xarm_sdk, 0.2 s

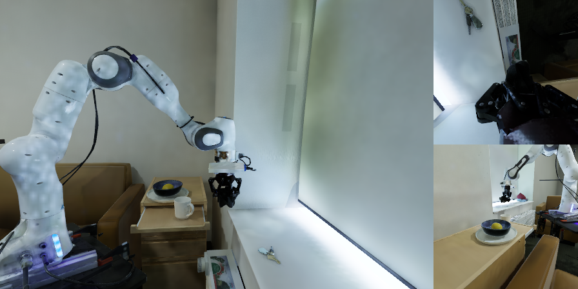R 539 -325 160, 3 0 -100, -53 85 -1, 52. Camera -207 -847 516, 79 60 -13, 61 -79 0
arm.set_servo_cartesian([539.1, -325.2, 160.2, -179.1, 1.7, -147.9])
arm.set_gripper_position(500)

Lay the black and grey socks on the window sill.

arm.set_servo_cartesian([514.4, -394.0, 152.3, -179.9, -0.2, -160.3])
arm.set_gripper_position(137)
